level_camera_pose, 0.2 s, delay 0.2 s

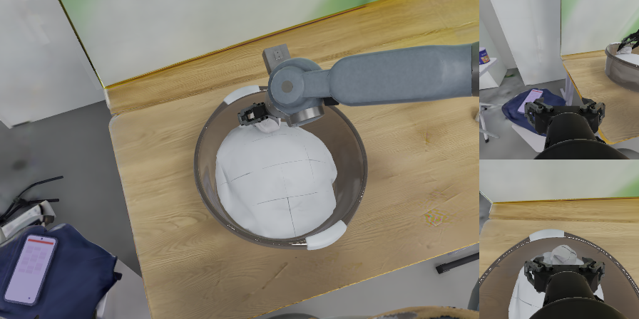R 61 830 499, -12 92 36, 95 0 31, 103. L -318 812 66, -9 59 80, 99 3 10, 103. Camera 948, 0 91 42, 100 0 0
R515707375488592536595500531103 L420703266491559580599503510103

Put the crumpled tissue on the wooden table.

R515709374488593536595500531103
